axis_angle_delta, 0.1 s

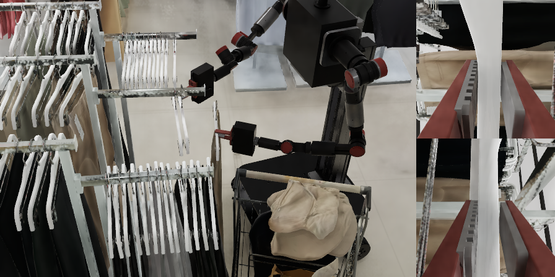R 692 132 1190, 89 46 1, 0 -1 100, 13. L 545 150 970, 80 -59 0, 0 0 -100, 13. Base. Head 0 32. Camera 1111 1710 2384, -24 -72 -66, -95 32 0

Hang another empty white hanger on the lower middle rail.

right position: 0.2 -0.3 -0.8; rotation: -0.75 -0.60 0.26 0.4; gripper: 3.3
left position: 0.0 0.0 0.0; gripper: 0.0
base: 0.0 0.0 0.0
head: 0.0 -0.1
